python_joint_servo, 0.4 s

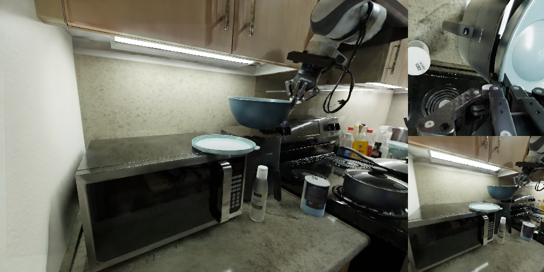R joints -15 -1 0 -101 10 116 56, 617 -124 428, 29 8 -95, 91 28 30, 6. Camera 180 481 440, 87 -43 -22, -44 -90 3
arm.servo_j([-0.261, -0.014, 0.007, -1.761, 0.176, 2.017, 0.977])
arm.gripper.move(0.006)

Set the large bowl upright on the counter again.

arm.servo_j([-0.265, -0.069, 0.002, -1.800, 0.173, 1.998, 0.973])
arm.gripper.move(0.000)
